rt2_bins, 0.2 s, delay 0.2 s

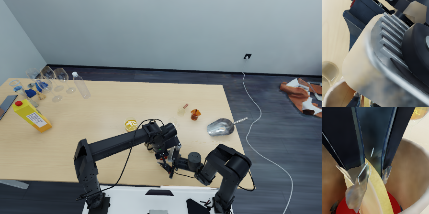R 199 -8 74, 28 94 -19, 96 -29 0, 59. L 200 -8 130, 2 -16 -99, -94 -35 3, 12. Camera -86 -2 872, 62 1 -78, 3 -100 1

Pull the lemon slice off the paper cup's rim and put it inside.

0 128 128 128 128 128 128 93 128 130 153 128 128 128 216
